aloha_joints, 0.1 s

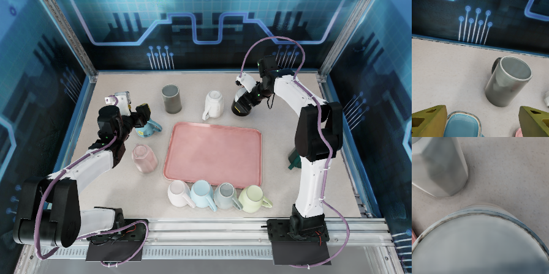R joints 11 123 101 -44 -18 -36, 492 -156 99, 33 38 -86, 77 -64 1, 78. L joints -5 75 32 25 4 -14, 399 259 178, 93 -14 -33, -7 -97 23, 61. Camera -115 0 850, 50 1 -87, 0 -100 -1
[-0.086, 1.317, 0.561, 0.430, 0.064, -0.238, 0.66, 0.195, 2.148, 1.771, -0.763, -0.307, -0.625, 0.84]

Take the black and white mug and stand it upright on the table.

[-0.086, 1.317, 0.561, 0.430, 0.064, -0.238, 0.65, 0.193, 2.151, 1.790, -0.805, -0.313, -0.624, 0.55]
